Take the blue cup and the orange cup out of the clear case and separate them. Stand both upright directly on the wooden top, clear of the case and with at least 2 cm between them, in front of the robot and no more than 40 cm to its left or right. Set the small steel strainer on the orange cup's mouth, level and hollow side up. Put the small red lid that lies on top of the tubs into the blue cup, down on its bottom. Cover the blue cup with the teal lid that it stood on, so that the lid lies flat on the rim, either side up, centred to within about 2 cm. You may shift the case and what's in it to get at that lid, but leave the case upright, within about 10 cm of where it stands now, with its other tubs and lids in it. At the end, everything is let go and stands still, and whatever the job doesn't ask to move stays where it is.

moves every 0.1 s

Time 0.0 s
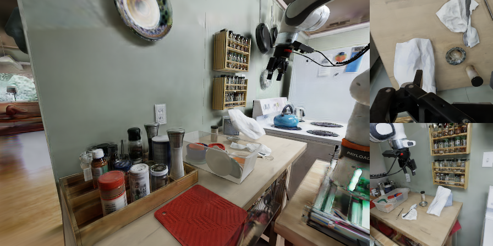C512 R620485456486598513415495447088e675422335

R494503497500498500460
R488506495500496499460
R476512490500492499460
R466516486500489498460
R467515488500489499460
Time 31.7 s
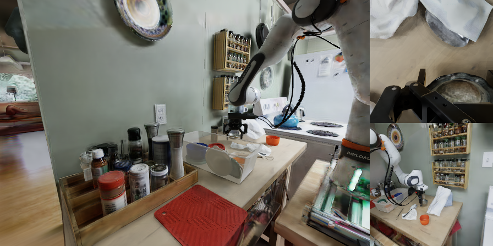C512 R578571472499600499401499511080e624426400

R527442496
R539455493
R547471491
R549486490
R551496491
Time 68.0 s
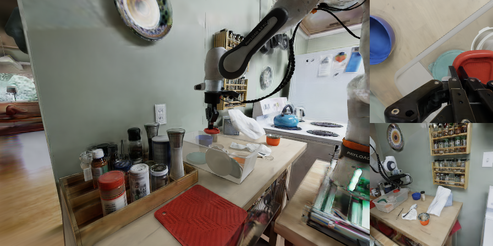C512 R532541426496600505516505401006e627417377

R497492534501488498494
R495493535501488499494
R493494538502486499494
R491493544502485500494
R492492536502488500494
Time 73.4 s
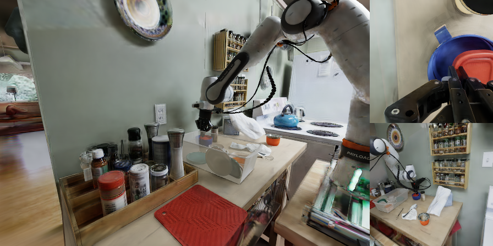C512 R527565471491599511566514426006e609435402

R492518507503500503494
R492516508503501503494
R492516508503501502494
R493516507502501502494
R493516507502501502494
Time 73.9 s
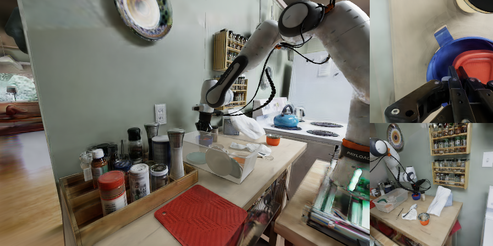C512 R527569471490599511566514427006e608437403

R493516508503501502494
R493513508503501502494
R493511509503501502494
R493508509503501502494
R493507509503501502494
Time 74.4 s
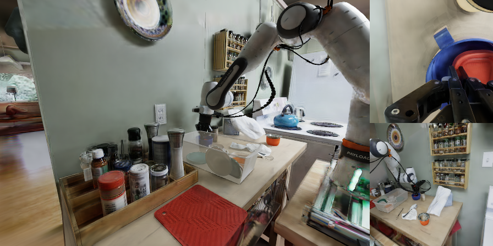C512 R527571470490599511566515427006e607438404

R493506509503501502494
R493506509503501502494
R494506508
R496505506502501500514
R496502504501500500511
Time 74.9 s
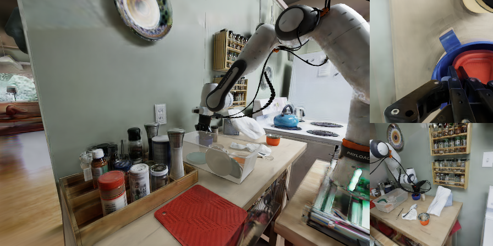C512 R526573472488599512565517426011e606439405

R497500502501500500510
hold
hold
hold
hold
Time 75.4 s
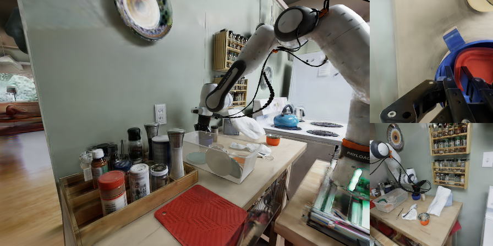C512 R525573473488598513565518426017e606440405

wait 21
R502492498
R503485498
R505471495
R506459493
R507449485498499497500
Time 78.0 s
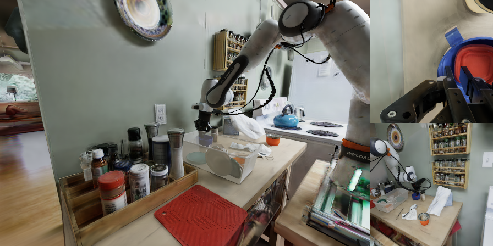C512 R525565473487598514565519427017e609436402

R507443477497499496500
R505440464496498494500
R504439454495497493500
R503453448495497493483
R503468446496497494483
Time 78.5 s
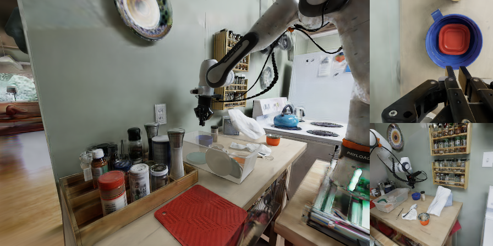C512 R525543460493599511569512429008e617426392

R503481447496498495486
R504492461497499496500
R503499462497499496500
R503503461497499495500
R502505457497499495500
